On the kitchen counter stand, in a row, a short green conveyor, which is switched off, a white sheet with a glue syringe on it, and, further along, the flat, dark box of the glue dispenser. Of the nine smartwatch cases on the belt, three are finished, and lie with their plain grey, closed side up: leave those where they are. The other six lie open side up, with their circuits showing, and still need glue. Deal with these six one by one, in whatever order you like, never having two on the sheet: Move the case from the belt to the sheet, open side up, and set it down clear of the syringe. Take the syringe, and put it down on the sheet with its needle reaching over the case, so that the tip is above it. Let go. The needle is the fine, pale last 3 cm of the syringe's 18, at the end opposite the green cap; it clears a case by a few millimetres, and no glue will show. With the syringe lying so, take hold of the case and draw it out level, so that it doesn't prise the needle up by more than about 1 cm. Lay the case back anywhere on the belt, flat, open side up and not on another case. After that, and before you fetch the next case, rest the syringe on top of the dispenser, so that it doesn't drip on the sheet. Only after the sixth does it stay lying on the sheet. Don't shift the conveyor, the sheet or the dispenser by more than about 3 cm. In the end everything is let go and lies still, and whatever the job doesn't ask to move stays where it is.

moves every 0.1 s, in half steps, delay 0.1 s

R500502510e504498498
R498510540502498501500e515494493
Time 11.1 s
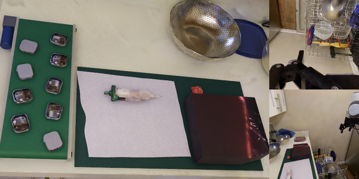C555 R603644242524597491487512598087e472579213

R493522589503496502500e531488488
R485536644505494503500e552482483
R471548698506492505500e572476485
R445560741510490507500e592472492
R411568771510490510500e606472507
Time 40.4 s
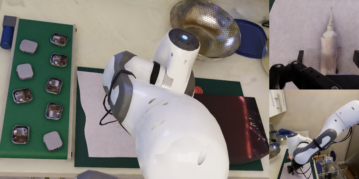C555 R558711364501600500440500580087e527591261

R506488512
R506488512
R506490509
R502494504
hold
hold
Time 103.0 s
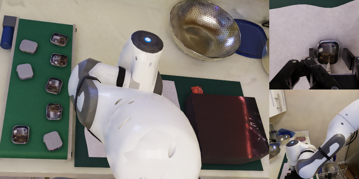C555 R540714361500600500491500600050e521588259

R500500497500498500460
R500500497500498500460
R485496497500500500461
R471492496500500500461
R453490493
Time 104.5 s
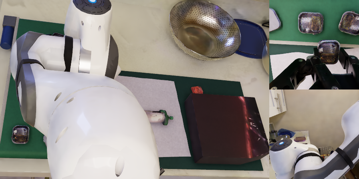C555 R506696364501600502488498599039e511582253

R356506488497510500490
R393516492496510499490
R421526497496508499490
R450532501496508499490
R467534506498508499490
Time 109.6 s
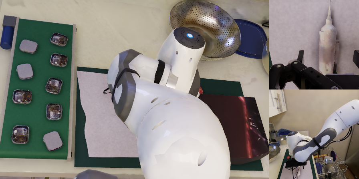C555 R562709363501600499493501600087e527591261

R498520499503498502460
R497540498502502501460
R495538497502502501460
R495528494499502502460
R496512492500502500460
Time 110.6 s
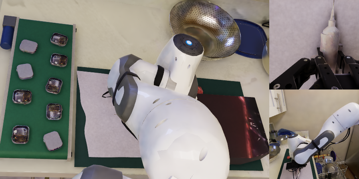C555 R562714364500600500492500600027e528593262

R497476493500502500473
R497458493
R516420492
R534388487
R576380483
R610388478
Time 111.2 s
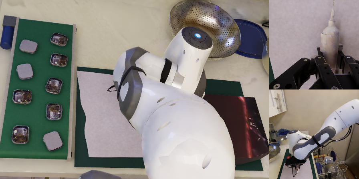C555 R565705364500600501493499600027e528591260

R645424476
R667458477
R675486483
R678504492496496502490
R665514500496496502490
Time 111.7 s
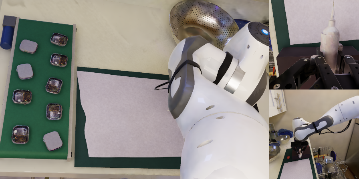C555 R595691358502600502494498600027e535592257

R651518505495496504490
R619520509497498505490
R595522512
R565524512
R545524513
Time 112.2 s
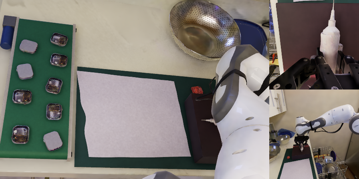C555 R620694356501600501493499600027e546603262

R526524511
R514522508
R506518505
R503514502
R502506501
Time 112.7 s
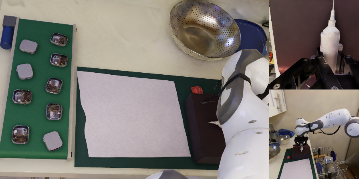C555 R625699358500600501493499600027e550609265

hold
hold
hold
hold
hold
hold
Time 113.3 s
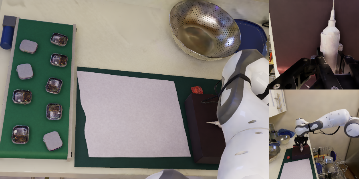C555 R625699358500600501493499600027e550610265

hold
hold
hold
hold
hold
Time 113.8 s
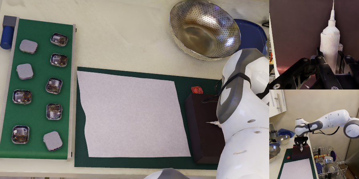C555 R625699358499600500492500600027e550610265

hold
hold
R498496499501500498540
R498492499503502500540
R493478500503502500540
R487464501503502500540
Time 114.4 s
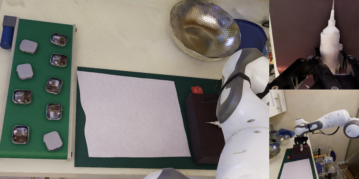C555 R625699358500600500492500600039e550610265

R449456503503502500540
R410452505500504500534
R360464506500508500525
R323478503497510500516
R305492500500512500507
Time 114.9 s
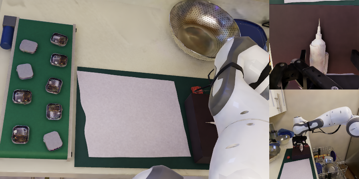C555 R615693362500600501493499600084e545605265

R301504495501514498500
R306510489500516497500
R308512486500518497500
R313510486501518496500
R316510489502518494500
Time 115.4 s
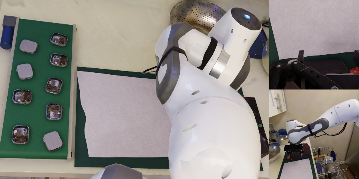C555 R579694368498600500499500600087e532594263

R319510488502516494500
R321510489502516494500
R325510490502516494500
R328510492503516492500
R329510495503516492500
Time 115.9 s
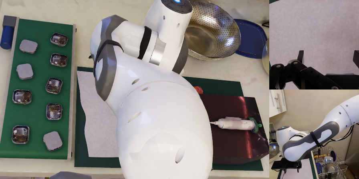C555 R543696371497600499507501600087e521589261

R330510496503516492500
R336512498503514492500
R342514500503512492500
R371516501505510494500
R397518503503508495500
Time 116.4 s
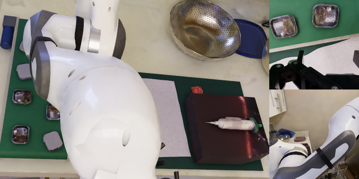C555 R509698373498600498513502599087e512588262

R433524501505506496500
R456528503505506496500
R478530504505504496500
R489530502505504496500
R494524501505504496500
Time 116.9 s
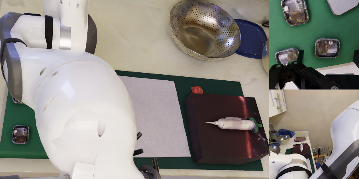C555 R497701374499600498515502599087e509589264

R496516499505504496500
R497510498505504496500
R497506498505502496500
R497506498505502496500
R497506498505502496500
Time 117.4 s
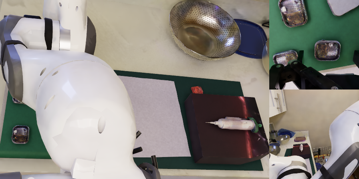C555 R497702374499600498516502599087e509590265

R496506495
R497504493
R500500493
R502496494
R503494495
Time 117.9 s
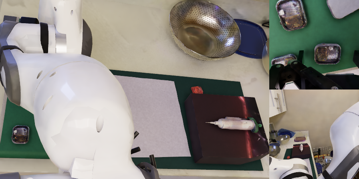C555 R496704374500600500516500599087e509590265

R503494495
R502494497
R501496498
hold
hold
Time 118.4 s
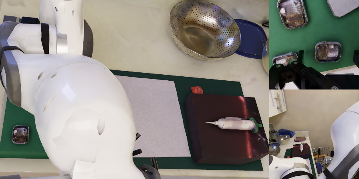C555 R497703374500600500517500599087e509589264

hold
hold
R500502500499500502460
R500506500499500502460
R500504500499500502460
R499504502500498500460
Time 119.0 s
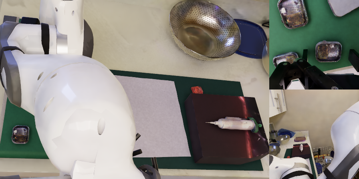C555 R497703374500600500517500599069e509589264

R499504502500498500460
R499504502500498500460
R499504502500498500460
R499504502500498500460
R502486501500498500460
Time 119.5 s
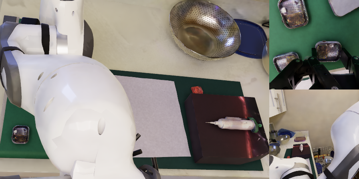C555 R497703374500600500517500599046e509589264

R504470501
R526454494500496500490
R551442487499492502490
R595460470497484500490
R625484457496480502490
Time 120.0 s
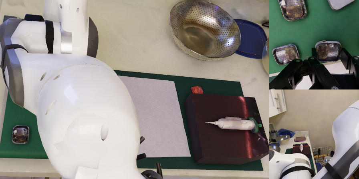C555 R501699374501600502514498599046e510588262

R644518443495474504490
R651542441495472504490
R632550450499474504490
R611552459501476506490
R577544472501482506490
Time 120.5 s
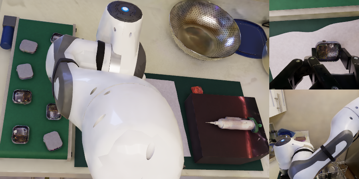C555 R530704365502600499499501600046e517586258

R553540481502488504490
R530536492502492504490
R518534498502494504490
R510530503
R507526507
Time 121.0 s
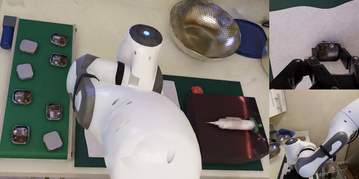C555 R539711361502600500493500600046e520587258

R504522508
R504518508
R504514508
R504510508
R504506508
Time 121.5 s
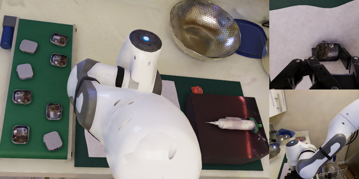C555 R540714361501600500492500600046e521588259

R504506508
R504506508
R504506508
R504506508
R503504507
R503504507
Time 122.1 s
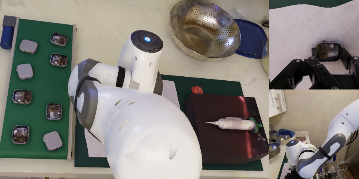C555 R540714361500600500491500600046e521588259

R503504507
R503504507
R502500504500500500540
R500494500500500500540
R510484500500500500540
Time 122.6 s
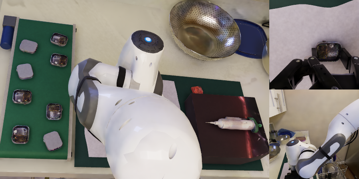C555 R540714361500600500491500600050e521588259

R518472498500500500534
R550460499500500500525
R582450495500500500516
R620444490497500500507
R644440485
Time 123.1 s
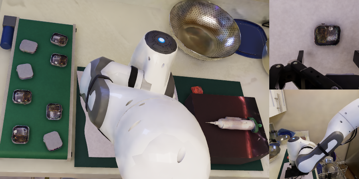C555 R550711362501600502491498600087e523588259

R654440485495502504500
R656444489495502504500
R654450495495502504500
R653454499495502504500
R651456502497502505500
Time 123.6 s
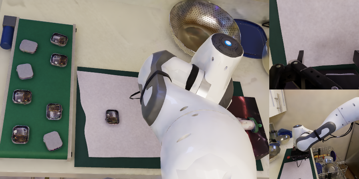C555 R582701358502600502493498600087e531590257

R653456504497502505500
R650458504495500506500
R646460506495500506500
R619470509497500505500
R597478513
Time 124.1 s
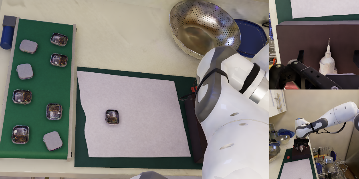C555 R612695356502600501494499600087e542598261

R564488514
R543494511498500506500
R522498511498500506500
R508500506
R499496502
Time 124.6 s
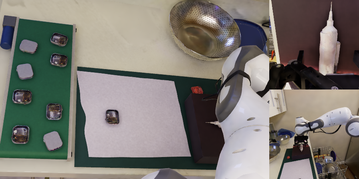C555 R625696358502600501494499600087e548607264

R493490500
R491484499
R492482497
R492482497
R491484499
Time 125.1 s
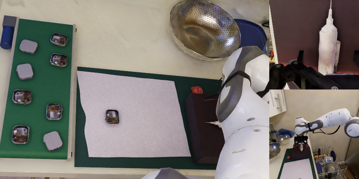C555 R625696358501600501494499600087e549609265

R493490500
R496496499
hold
hold
hold
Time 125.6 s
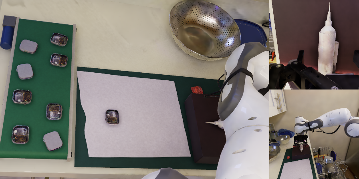C555 R624694358500600500494500600087e549609265

hold
hold
hold
R500522500498502499460
R501542498498502499460
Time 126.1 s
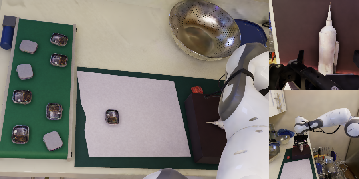C555 R624695358500600500494500600086e550609265

R501538498498502499460
R503526500501502498460
R505508503502502497460
R505496503503502495460
R505494503503502495460
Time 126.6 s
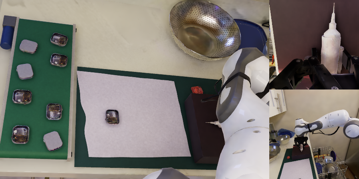C555 R624700357498600499494501600040e550611266

R504496501502502497464
R503496500501502496473
R503496500501502496473
R496480499501502496473
R488466499
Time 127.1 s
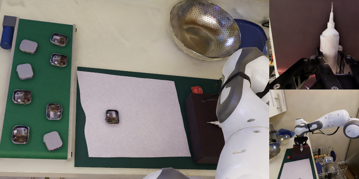C555 R624699358499600500494500600027e550610266

R446456500
R404452503
R354462504
R322474501497500498490
R307490494497498498490
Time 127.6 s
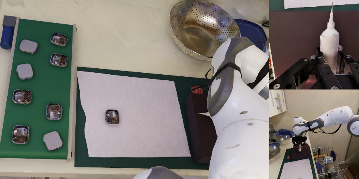C555 R612694362499600501494499600027e545604264

R303498487
R309512481498498496490
R315522480
R346544478
R373564478499500494490
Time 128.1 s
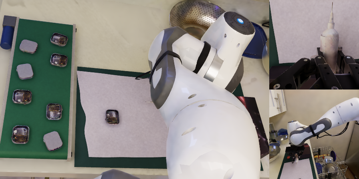C555 R575696366497600501492499600027e532592260

R419570479499500494490
R452570481499500494490
R482556484499502494490
R497546490
R502536497
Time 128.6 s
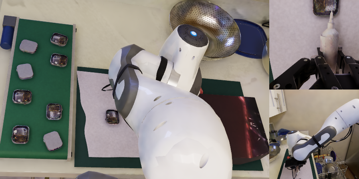C555 R559708364498600500491500600027e527591260

R504530501
R506522502
R508518503
R508512503
R508508503
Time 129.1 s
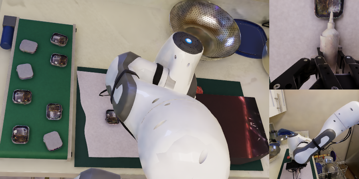C555 R559713363498600500491500600027e528592261

R508506503
R508504503
R506504502
R503504502
hold
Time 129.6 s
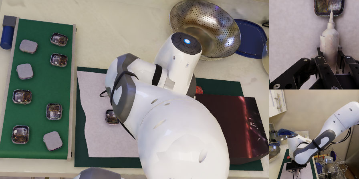C555 R560713363500600500492500600027e528592262

hold
hold
hold
hold
R500496500500500500540
